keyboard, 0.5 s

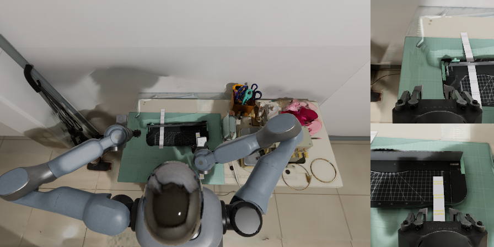R 54 1126 417, -3 84 53, 100 1 5, 43. L -298 1025 459, 1 89 45, 100 0 -2, 43. Camera 1157, -2 89 45, 100 2 0

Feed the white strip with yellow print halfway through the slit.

R> f8 w2 x43
